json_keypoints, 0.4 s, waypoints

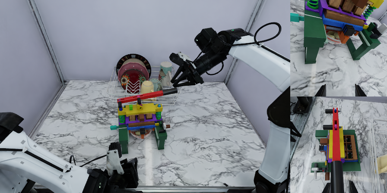R 316 -115 300, -6 76 -65, 99 10 2, 23. L 99 55 100, 87 -30 -40, -12 -91 41, 40. Camera -186 11 652, 77 -1 -64, 0 -100 2
{"right": {"points": [324.1, -206.2, 377.8, 295.2, -117.1, 299.8, 337.7, -112.6, 300.9]}, "left": {"points": [-4.7, 91.0, 148.5, 95.5, 28.2, 112.3, 102.8, 82.1, 88.1]}}

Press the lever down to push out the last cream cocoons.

{"right": {"points": [326.7, -204.5, 375.0, 293.2, -115.9, 298.2, 336.6, -110.4, 298.0]}, "left": {"points": [-4.7, 90.8, 148.6, 95.4, 27.7, 112.6, 102.8, 82.0, 88.1]}}
